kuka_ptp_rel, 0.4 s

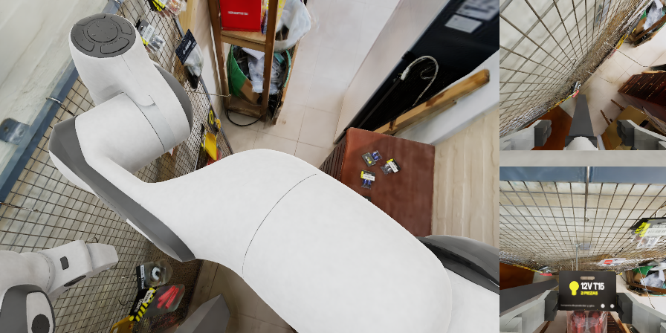R joints 19 -2 2 -116 11 130 11, 550 -2 602, 21 23 -95, 75 -66 0, 57. L joints 1 -38 -1 -160 -1 119 44, 319 231 492, -5 -1 -100, 4 -100 1, 78. Camera 201 -113 1108, 29 -14 -95, -44 -90 0

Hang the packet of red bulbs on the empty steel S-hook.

R: PTP_REL {A1 0.37, A2 1.05, A3 0.52, A4 1.15, A5 -0.31, A6 0.57, A7 1.12}
R: GRIP(55.7)
